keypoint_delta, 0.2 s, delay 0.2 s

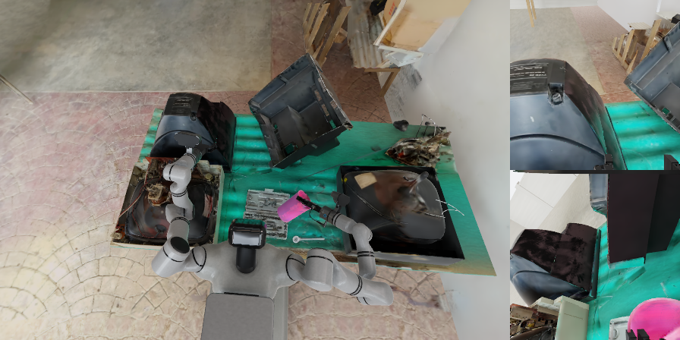R 216 1154 476, -61 48 63, 66 74 8, 6. L -212 1013 686, 19 59 78, 97 -2 -22, 62. Camera 1379, 1 88 48, 100 -1 0

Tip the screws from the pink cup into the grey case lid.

R524501470514517503511500509
